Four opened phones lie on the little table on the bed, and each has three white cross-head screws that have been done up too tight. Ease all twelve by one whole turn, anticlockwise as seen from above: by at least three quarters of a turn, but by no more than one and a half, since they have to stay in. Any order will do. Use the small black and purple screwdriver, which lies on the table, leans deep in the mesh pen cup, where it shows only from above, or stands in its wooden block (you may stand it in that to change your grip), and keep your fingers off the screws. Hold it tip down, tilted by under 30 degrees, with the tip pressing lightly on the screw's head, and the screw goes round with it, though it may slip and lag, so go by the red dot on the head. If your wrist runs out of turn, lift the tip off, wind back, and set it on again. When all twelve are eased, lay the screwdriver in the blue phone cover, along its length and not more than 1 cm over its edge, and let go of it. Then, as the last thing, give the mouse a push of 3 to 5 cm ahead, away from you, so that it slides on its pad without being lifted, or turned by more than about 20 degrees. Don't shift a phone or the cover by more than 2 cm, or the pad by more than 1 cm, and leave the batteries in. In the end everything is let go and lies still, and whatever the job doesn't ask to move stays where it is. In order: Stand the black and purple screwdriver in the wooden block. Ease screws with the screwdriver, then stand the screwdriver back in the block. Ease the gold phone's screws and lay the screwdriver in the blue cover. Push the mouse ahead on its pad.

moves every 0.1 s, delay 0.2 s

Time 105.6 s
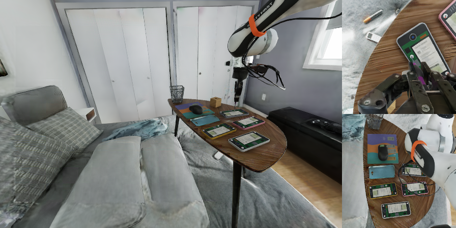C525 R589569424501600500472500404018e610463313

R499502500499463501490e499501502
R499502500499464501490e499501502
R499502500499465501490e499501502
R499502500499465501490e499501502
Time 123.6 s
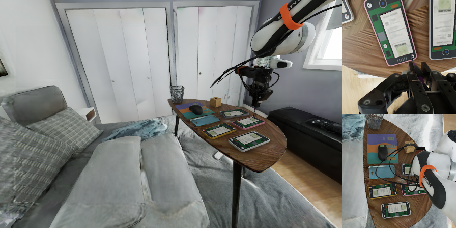C525 R602569402500600500483501598018e614457292

R500502500499463501490e499501504
R500502500499463501490e499501504
R500502500499462501490e499501504
R500502500499461501490e499501504
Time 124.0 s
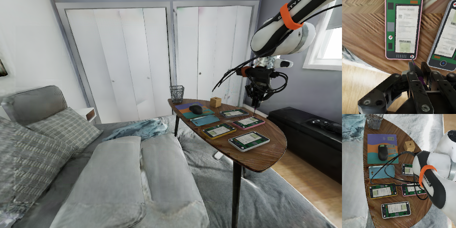C525 R602569402500600499450501586018e614457292

R500502500498461501490e499501504
R500502500498461501490e499501504
R500502500498460501490e499501504
R500502500498460501490e499501504
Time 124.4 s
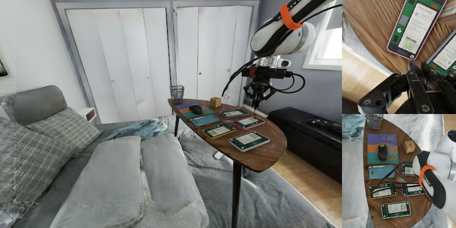C525 R602569401501600499421501562018e614457292

R500502500498460501490e499501504
R500502500498460501490e499501504
R500502500498459501490e499501504
R500502500498459501490e499501504
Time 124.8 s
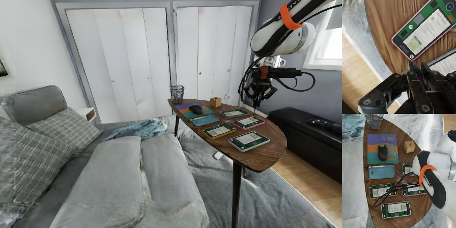C525 R602569402501600499404501527018e614457292

R500502500498459501490e499501504
R500502500498459501490e499501504
R500502500498459501490e499501504
R500502500498459501490e499501503
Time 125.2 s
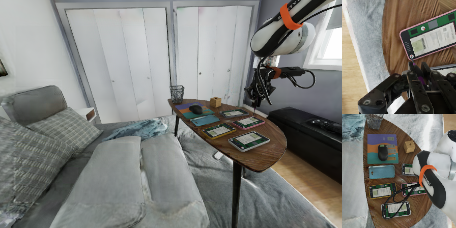C525 R602569402501600500401501488018e614457292

R500502500498459501490e499501503
R500502500498459501490e499501503
R500502500498460501490e499501503
R500502500498460501490e499501503
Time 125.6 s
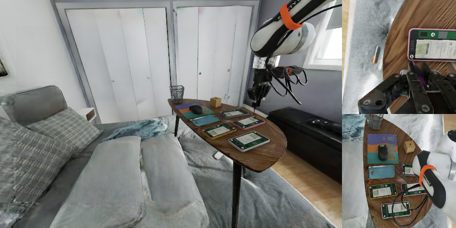C525 R602569402501600500414501450018e614457292

R500502500498460501490e499501503
R500502500498460501490e499501503
R500502500498461501490e499501503
R500502500498461501490e499501503
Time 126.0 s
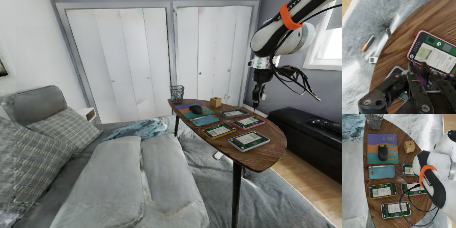C525 R602569402501600500439501421018e614457292

R500502500498461501490e499501503
R500502501498462501490e499501503
R500502501498463501490e499501503
R500502501498463501490e499501503
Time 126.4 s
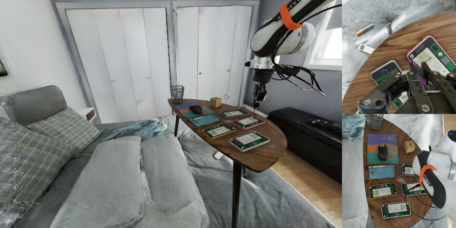C525 R602569402501600500473501404018e614457292

R499502501498464501490e499501503
R499502500498464501490e499501503
R499502500498465501490e499501503
R499502500498466501490e499501503
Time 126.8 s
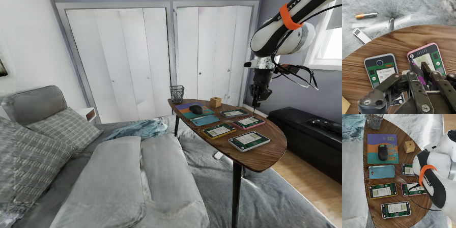C525 R602569402501600500508500400018e614457292

R499502500498466501490e499501503
R499502500498467501490e499501503
R499502500498468501490e499501503
R499502500498469501490e499501503
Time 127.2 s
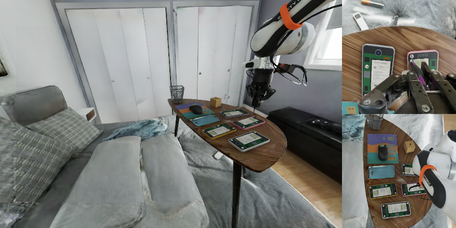C525 R602569402501600501539500408018e614457292

R499502500498470501490e499501503
R499502500498471501490e499501503
R499502500498472501490e499501503
R499502500498473501490e499501503
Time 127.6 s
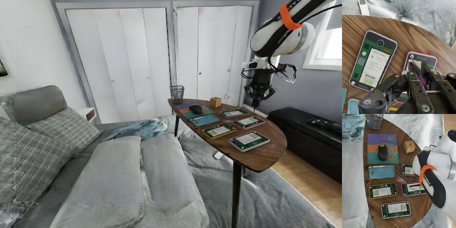C525 R602569402501600501564500423018e614457292

R499502500498474501490e499501503
R499502500498475501490e499501503
R499502500499477501490e499501503
R499502500499478501490e499501503
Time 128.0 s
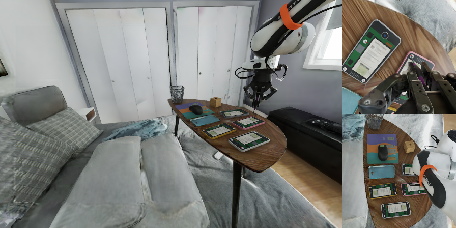C525 R602569402501600501581500441018e614457292

R499502500499479501490e499501503
R499502500499480501490e499501503
R499502500499482501490e499501503
R499502500499483501490e499501503
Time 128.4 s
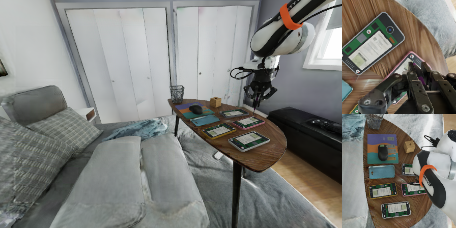C525 R602569402501600501591500458018e614457292

R499502500499485501490e499501503
R499502500499486501490e499501503
R499502500499488501490e499501503
R499502500499489501490e499501503
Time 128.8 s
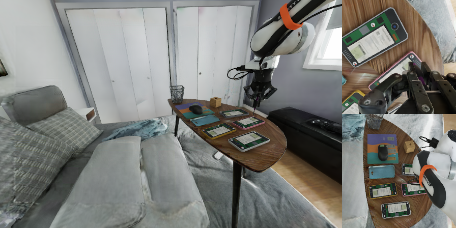C525 R602569403501600501596500471018e614457292

R499502500499491501490e499501503
R499502500499492501490e499501503
R499502500499494501490e499501503
R499502500499496501490e499501503
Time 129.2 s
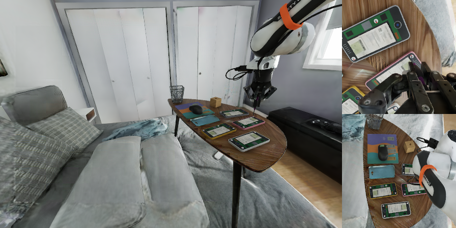C525 R602569403501600501598500479018e614457292

R499502500499497501490
R499502500499497501490
hold
hold
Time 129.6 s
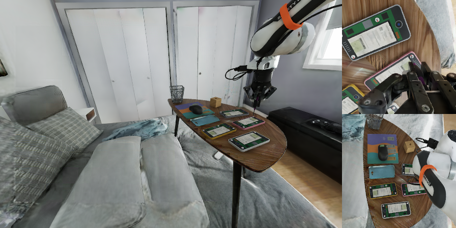C525 R602569403501600501598500481018e614457292

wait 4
R499490500
R499478500
R499473500
R500469499
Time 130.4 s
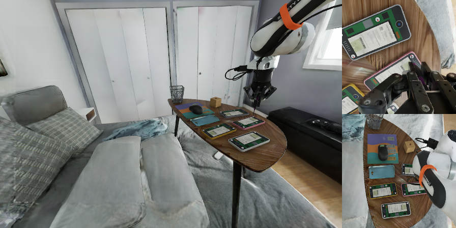C525 R602569403501600501598500482018e614457292

R499474494498522501490
R498479489498546501490
R497484485499565501490
R496486483499572501490
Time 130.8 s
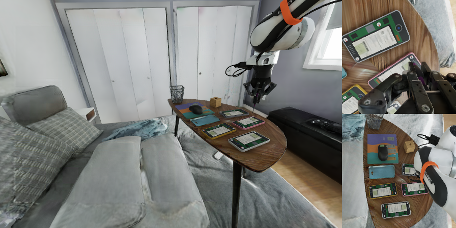C525 R602565404501600501594499467018e614457292

R496487484499556502490
R496488482499559502490
R496488481500565502490
R496488479500574502490
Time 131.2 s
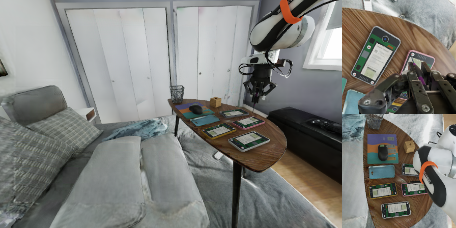C525 R602564403501600501557500418018e614457291

R495488479500576502490
R496488481500558501490
R497489482500559501490
R497490482501564501490
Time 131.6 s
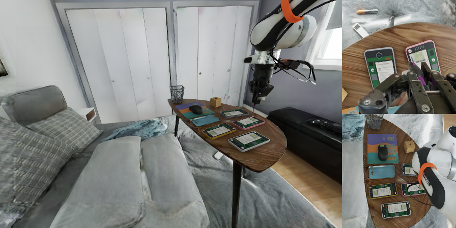C525 R601564401501600500491500400018e613457289

R497490481501573501490
R496491481501578501490
R496491482501577501490
R497491485501558501490
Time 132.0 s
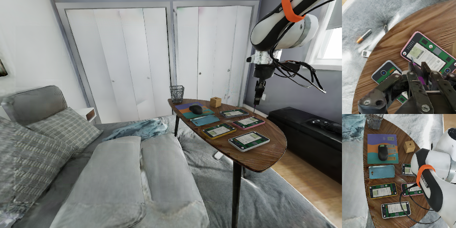C525 R600564398501600499431500428018e611456287

R498491485502559500490
R498492485502564500490
R498492484502573500490
R497493484502578500490
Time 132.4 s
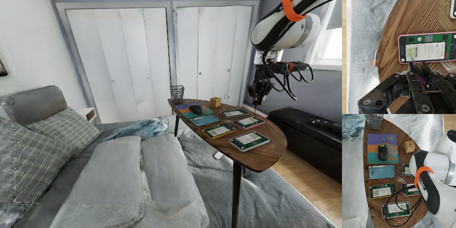C525 R599564396500600499401500483018e610456284

R498494484502580500490
R498494484502581500490
R499495484502581500490
R499495484502581499490e484503476
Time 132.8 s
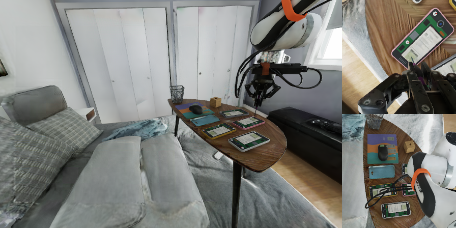C525 R598565393500600499418500558018e607457282

R499496484501581499490e482503476
R499496484501582499490
R499497484501583500490
R500496486501559499490
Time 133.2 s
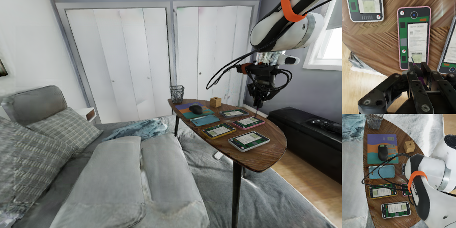C525 R597565391499600499485501599018e604457279

R501495488501535499490
R501494490501517499490
R501494491501509500490
R501494492501505500490
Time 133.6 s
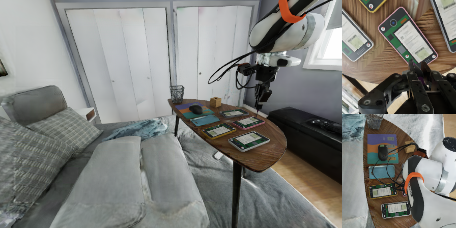C525 R597566389500600500532500595018e601457277

R501495493501504500490
R501495493
R500496494
R500497496
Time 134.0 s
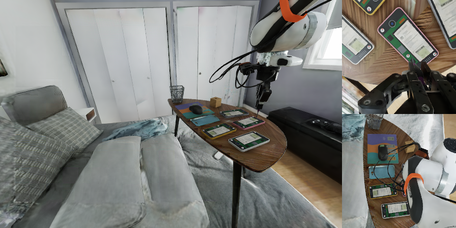C525 R597565388499600501536500593018e600458275

R500499497
hold
hold
hold
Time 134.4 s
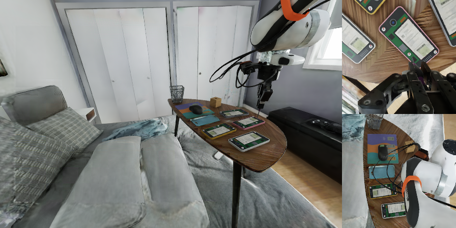C525 R597564387500600502537498593018e598458273

hold
hold
R499500502
R499500502
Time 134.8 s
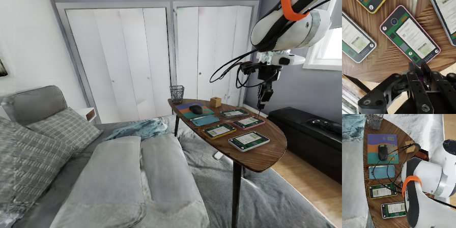C525 R597564387500600501537499593018e598458273

R499500502
R499500502
R499500502
R499500502
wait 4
Re501500500
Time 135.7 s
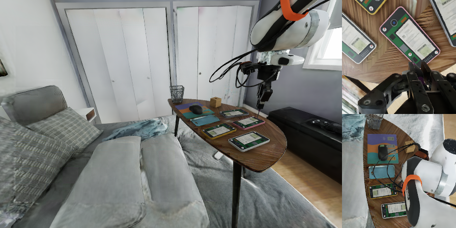C525 R597564387499600501537500593018e599458274

R501499500500503500490e504499500
R501498500500508500490e508498499
R500498500501513500490e514497499
R499499500501518500490e519497500
R499501500501522499490e522496501
R499503500500524499490e524496503
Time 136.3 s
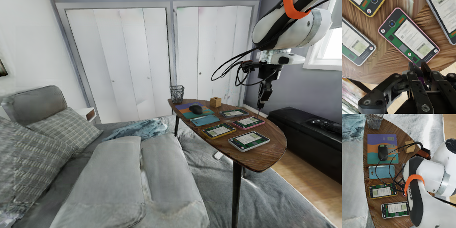C525 R597563387498600501545500589018e602458274

R500506501500526499490e525497505
R500509501500527499490e525497507
R500511502501527498490e524498508
R499512503501526498490e522498508
